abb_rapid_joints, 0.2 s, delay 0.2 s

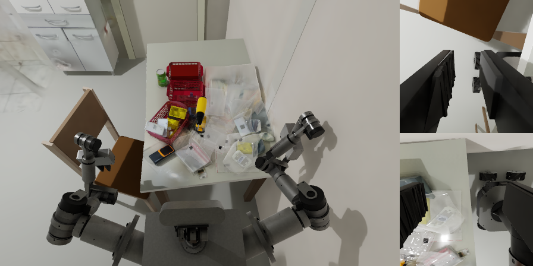R joints 155 -93 -37 -113 -75 148 14, 340 -443 229, -5 1 -100, -100 1 5, 72. L joints 48 91 -102 -111 -16 148 -27, 341 444 140, -1 -1 -100, 3 -100 1, 24. Camera -148 -11 1242, 53 -3 -85, -4 -100 1
T_ROB_R: MoveAbsJ [155.4,-92.7,-37.1,-113.3,-75.0,148.3,13.9], vmax, fine, tool0;
T_ROB_R: g_MoveTo 71.8;
T_ROB_L: MoveAbsJ [47.8,90.6,-102.2,-110.9,-16.3,148.4,-26.7], vmax, fine, tool0;
T_ROB_L: g_MoveTo 23.7;

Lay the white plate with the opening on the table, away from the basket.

T_ROB_L: MoveAbsJ [47.0,90.6,-106.4,-104.4,-21.6,139.2,-25.9], vmax, fine, tool0;
T_ROB_L: g_MoveTo 21.8;
